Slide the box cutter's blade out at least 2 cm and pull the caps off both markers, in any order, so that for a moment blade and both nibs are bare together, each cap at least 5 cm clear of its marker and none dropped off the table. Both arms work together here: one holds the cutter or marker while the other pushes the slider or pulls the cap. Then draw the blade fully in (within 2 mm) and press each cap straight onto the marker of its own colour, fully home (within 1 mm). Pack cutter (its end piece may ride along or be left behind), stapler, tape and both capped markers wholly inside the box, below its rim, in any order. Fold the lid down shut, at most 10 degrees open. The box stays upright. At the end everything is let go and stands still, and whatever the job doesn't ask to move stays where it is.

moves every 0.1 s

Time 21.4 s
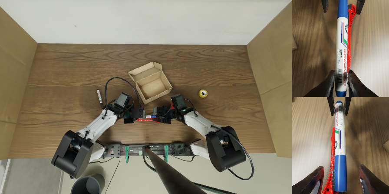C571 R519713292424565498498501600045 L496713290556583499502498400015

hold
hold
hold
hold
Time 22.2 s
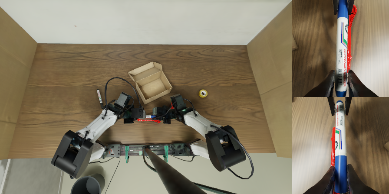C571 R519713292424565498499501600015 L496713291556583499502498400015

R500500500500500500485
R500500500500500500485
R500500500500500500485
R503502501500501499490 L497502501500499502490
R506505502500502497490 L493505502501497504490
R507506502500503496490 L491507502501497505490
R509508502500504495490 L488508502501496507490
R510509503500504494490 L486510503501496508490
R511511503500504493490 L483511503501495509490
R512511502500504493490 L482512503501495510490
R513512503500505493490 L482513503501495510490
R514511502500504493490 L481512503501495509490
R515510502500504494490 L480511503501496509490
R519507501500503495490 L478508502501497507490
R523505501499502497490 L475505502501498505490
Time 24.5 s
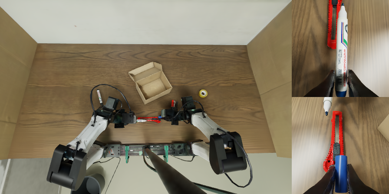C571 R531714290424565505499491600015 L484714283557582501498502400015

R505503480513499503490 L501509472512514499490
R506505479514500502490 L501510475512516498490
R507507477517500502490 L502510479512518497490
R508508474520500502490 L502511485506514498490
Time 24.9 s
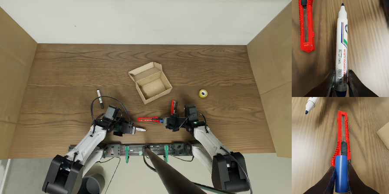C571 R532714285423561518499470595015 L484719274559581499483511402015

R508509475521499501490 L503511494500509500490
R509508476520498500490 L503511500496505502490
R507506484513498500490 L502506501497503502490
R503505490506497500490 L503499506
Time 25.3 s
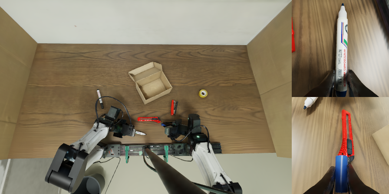C571 R535715280423556531499450587015 L484724270557582490478503403015

R500505492 L504494510504502499490
R500506492 L504494510504502499490
R500506492 L504494510505501499490
R500506492 L505493511505501498490
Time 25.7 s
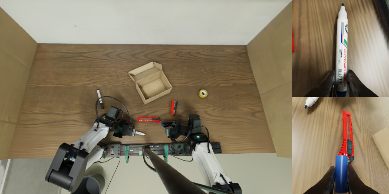C571 R535715280423555531497449586015 L484724270556582490477503403015

R500506493 L504494510504501499490
R500503496 L503495508504501499490
R500501498 L502497504
hold
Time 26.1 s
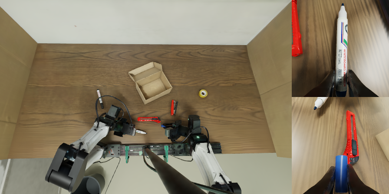C571 R535716278422555529497450587015 L485722272557582492476507403015

hold
hold
R503504495499500499490 L499507501495499502490
R503504495 L499507500495499502490
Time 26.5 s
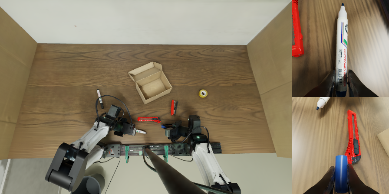C571 R535717278422556528497452588015 L485723273557582491476506403015

R502502497 L499506499495500502490
L499502499
hold
L499502499
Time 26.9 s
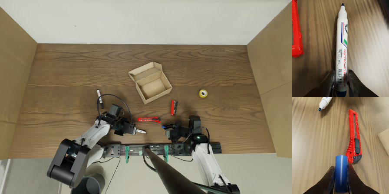C571 R535717277422556528497451587015 L485723273557582490476505403015

L498503498
L499502498
hold
hold
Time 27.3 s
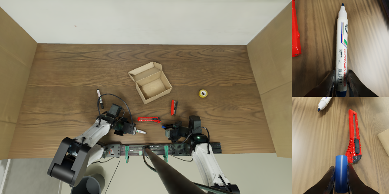C571 R535717277422556528496451587015 L485724273556582489476503403015

R500507496494501500490 L499504499497499501490
R500512493490502501490 L499506499495499502490
R500515491488502501490 L499506499495499502490
R499513494484502500490 L498505499497499502490
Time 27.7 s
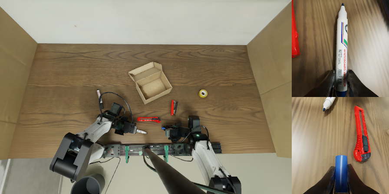C571 R536720275423559523497461592015 L485724273556582485476499403015

R499511496481501500490 L497505497
R499506500486502500490 L497505497
R499501507488501499490 L496505497
R500502510486501498490 L496505497
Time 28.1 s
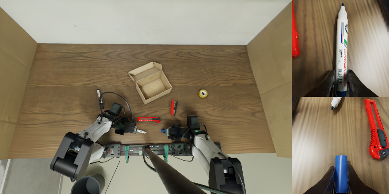C571 R535723272422562511499480598015 L486724273556582485476499403015

R500501511489500498490 L496505497
R501503510488500498490 L497505497
R502507508485500497490 L497505497
R502505509489500496490 L496505497
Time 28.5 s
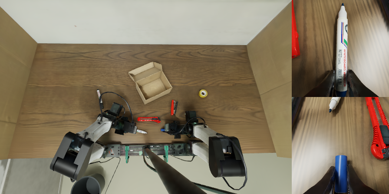C571 R535724273421561501499496600015 L486724273556582485476499403015

R502505507496499496490 L496505498
R504505506500499495490 L496505498
R504505506500500495490 L496505497
R504505506501499494490 L496505497
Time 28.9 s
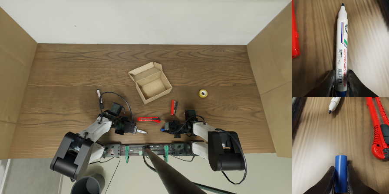C571 R534724273420561498499501600015 L486724273556582485476499403015

R504505506501499494490 L497505497
R504504507501500495490 L497505497
R504504506501500496490 L496505497
R503504504501500496490 L496505497
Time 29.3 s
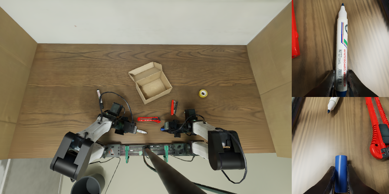C571 R535724273421561498499502600015 L486724273556582485476499403015

R503504503501500496490 L496505497
R503504502501500497490 L496505497
R503504502501500497490 L496505497
R503504501501500497490 L496505497
R503504501501500497490 L496505497
R503504501501500497490 L496505497
R503504501501500497490 L497505497
R503504501501500497490 L497505497
R503503501501500497490 L496505497
R503504501501500497490 L496505497
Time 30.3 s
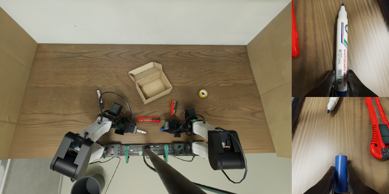C571 R535724274421562497498502600015 L486724273556581485476499403015

R502502500501500497530 L498503498499499502531
R500501499501500497530 L499500499499499502531
R500502499501500497522 L499500499499499502522
R500502496
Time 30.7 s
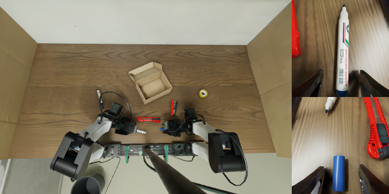C571 R535724274423564498498500600044 L486724273556582486476499403045

R500499496503500500500 L500497500503499500500
R500496496507500500500 L500493500506499499500
R499491496515500501500 L500486499512499496500
R498487495519500503500 L500482497515500494500
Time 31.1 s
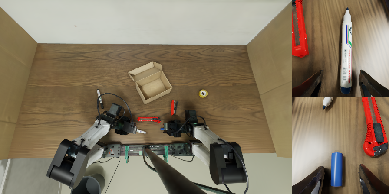C571 R536723275425566505499492600044 L486722275557582491477506403045

R496484495522499505500 L502478499515499492500
R493481494521498507500 L505477503513497491500
R486481497515496510500 L511484512504493492500
R480482501509495512500 L518491521495489492500
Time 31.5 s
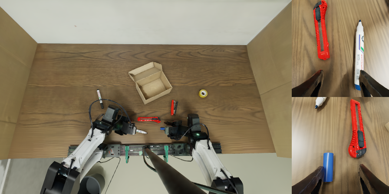C571 R536718279426562526499460592044 L488715279564577509482526405045

R481487498502496511500 L517495517491489493500
R475490501491496513500 L519494521490488493500
R469491508483496514500 L523491528492487492500
R469493507478496514500 L523492528492488492500
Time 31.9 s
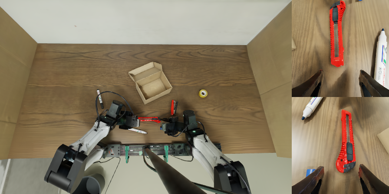C571 R531717283423559525499460592044 L492716286565575510493519402045

R469489510479497514500 L515492516493491494500
R470486510483496515500 L509492506496495495500
R472485507484496515500 L507491503498498496500
R475485503485495514500 L507491503500500496500
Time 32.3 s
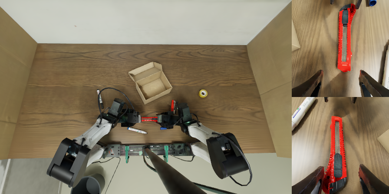C571 R524718290420558515502478597044 L494716289566574511502513401045

R479485498488495513500 L507491503500500496500
R483489496490495512500 L507491502501501497500
R486492492491495510500 L506493502501501497500
R488495491490494509500 L503495502
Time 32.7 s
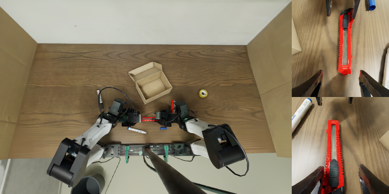C571 R521719292419558512504486599044 L495715289567573510502513401045

R488494492492494509500 L502496501
R489495492492494509500 L501497501
R489495491492494509500 L500498501
R490493492493495509500 L500498502
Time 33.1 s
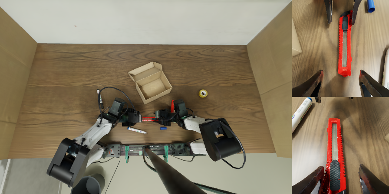C571 R520721292419558507503492600044 L496714289568572510501513401045

R491492492495495508500
R492491492497496507500
R492491493497496507500
R493491493497496507500
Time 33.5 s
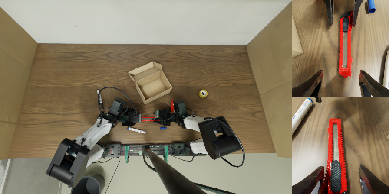C571 R520721291418558506503494600044 L496714290568572511501513401045

R493490493497496507500
R493490493498496507500
R493491494498496507500
R495492494498497506500
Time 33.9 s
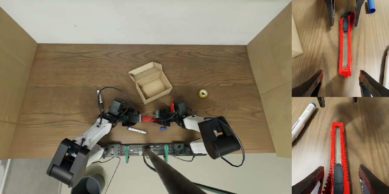C571 R519720290416555504502496600044 L496714290568572511501513401045

R496494496499497504500
R498496498
R499498500
hold
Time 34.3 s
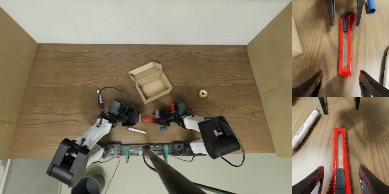C571 R518718290415552502500497600044 L496714290568572511501513401045

hold
hold
hold
hold
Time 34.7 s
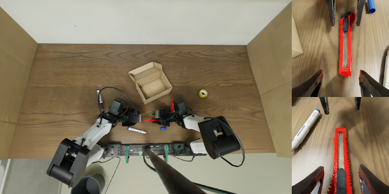C571 R518719290415552501500497600044 L496714290568572511501513401045

R502501500500501499477 L504503500498500501500
R503502500500501499477 L507505500497499501500
R506503501500501499489 L512512500494499503500
R508504500 L513521498489497505500
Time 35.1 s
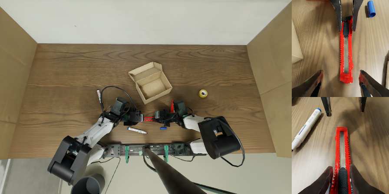C571 R518719289415553500499498600022 L499714290569572509500512401045

R506503501 L507519498490496505500
R505503501500501499500 L501520499491496505500
R504504501498501499500 L498519499492497505500
R504504501 L498521499491498506500
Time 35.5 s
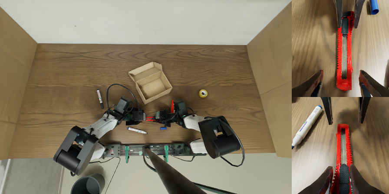C571 R519720289415553500499498600022 L501719290566575504501505400045

R503503503 L498517498493498505500
R502503502498501500500 L497515497495498504500
R502504502 L496515496495498505500
R503504502 L495517496495498505500
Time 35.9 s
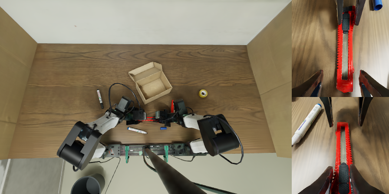C571 R519721289416554499498499600022 L501721290565576502501502400045

R503503501498501500500 L494518495495498505500
R502502502 L495514496496498504500
R503503502 L496511496497498504500
R504505501499502498500 L496510496497498503500
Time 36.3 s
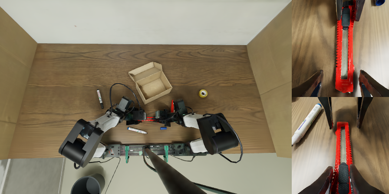C571 R519721289415553498498500600022 L500723290563577501502500400045

R504505501499502498500 L496510496497498503500
R504505501499502498500 L496510496497499503500
R504505501499502498500 L496510495496499503500
R504505501499502498500 L496508495497499503500
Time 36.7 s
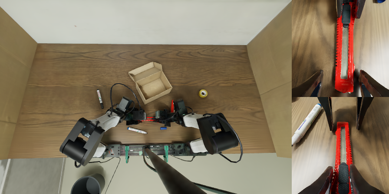C571 R519721289415553498498500600022 L500724290563578501502499400045

R504505501499502498500 L497505497
R504505501499502498500 L497504497
R504505501499502498500 L498504497
R503505501499502498500 L498504497
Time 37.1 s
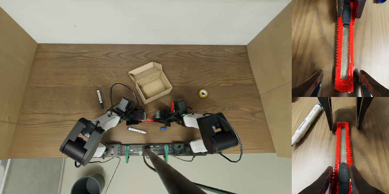C571 R519721289415553498498500600022 L500724290563578501503498400045

R503504500 L498504497
R503504500 L498504497
R502504500 L498504497
R502504500 L498504497
R502503500 L498504497
R502503499 L498504497
R502503499 L497504498
R502503499 L497504498
R502503499 L498504497
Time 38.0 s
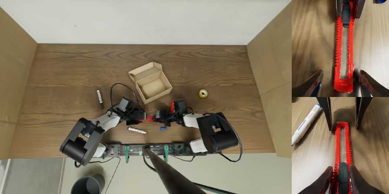C571 R520721289415553498498501600022 L500724290563578501503498400045

R502503499 L498504498
R502503499 L497504497
R502503499 L497504497
R502503500499501498478 L498502498500500501460
R502504501499501498478 L499501499500500500460
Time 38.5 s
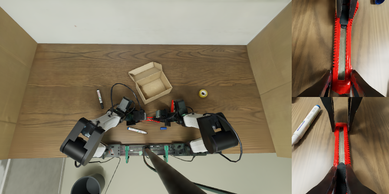C571 R520721290415552499499500600012 L500724289563578499502497400023

R502505501500500498488 L498501501500500500478
R502504501500500498489 L498501501501500500478
R502504501500500498489 L498502502501500500478
R502504501 L497502502
R500503500 L500500501501500499490
R499501500500499500490 L503498500500501498490
R494499499500498501490 L504496500500501497490
R489497499500497502490 L505495500500502496490
R486498499 L505495500500502496490
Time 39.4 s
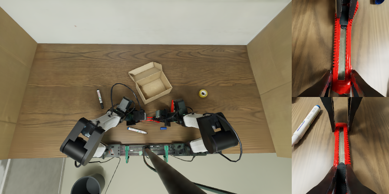C571 R519721290415552499499501600012 L500724289563578499502497400023

R484498500 L505495500500502496490
R484498499 L505495500500502496490
R484498499 L505495500500502496490
R484498499 L505495500500502496490
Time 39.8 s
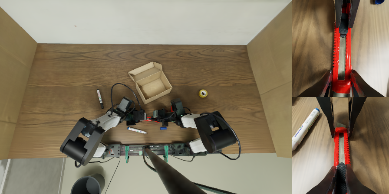C571 R515721290415552499499501600012 L500724289563578499502497400023

R484498499 L505495500500502496490
R487498499 L505495500500502496490
R491498499 L505495500500502496490
R493498500 L505495500500502496490
